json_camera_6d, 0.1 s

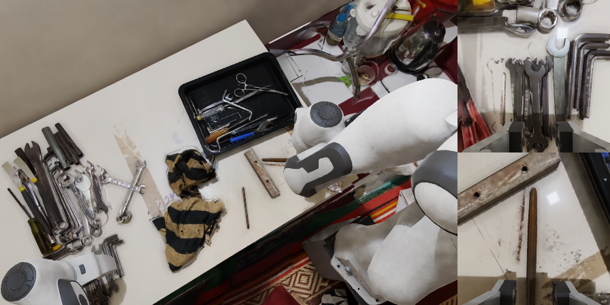R 211 0 987, 0 30 95, 1 -95 30, 29. L -379 342 874, 4 37 93, 89 -43 13, 25. Camera 1015, 0 -30 -95
{"right": {"position": [0.211, 0.000, 0.987], "rotation": [-1.000, -0.012, 0.003, 0.013, -0.954, 0.298], "gripper": 0.029}, "left": {"position": [-0.379, 0.342, 0.874], "rotation": [-0.449, -0.824, 0.345, 0.892, -0.431, 0.133], "gripper": 0.025}}

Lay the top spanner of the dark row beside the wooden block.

{"right": {"position": [0.214, 0.005, 0.995], "rotation": [-1.000, -0.010, 0.005, 0.010, -0.954, 0.299], "gripper": 0.030}, "left": {"position": [-0.380, 0.347, 0.882], "rotation": [-0.471, -0.813, 0.342, 0.881, -0.452, 0.139], "gripper": 0.025}}
